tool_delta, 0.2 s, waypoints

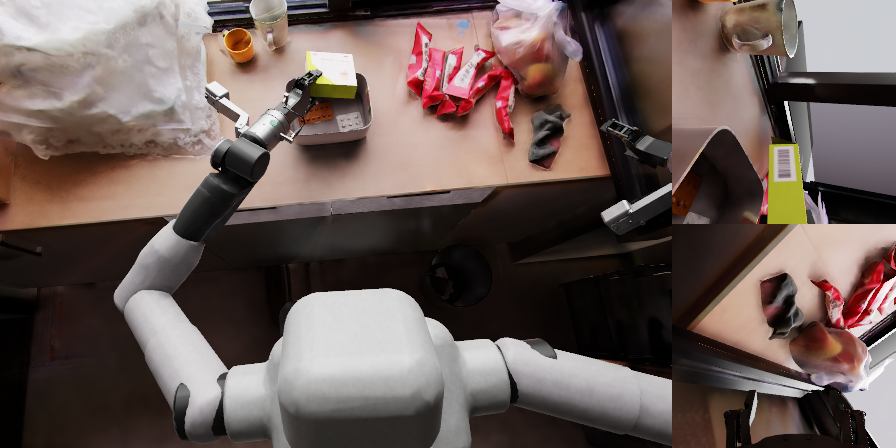R 525 702 348, -5 77 63, -78 -42 46, 70. L -42 763 508, 50 33 80, 13 -94 31, 34. Camera 906, 0 97 26, 100 0 0

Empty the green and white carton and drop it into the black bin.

R500500500500500500501 L501499503501501496497
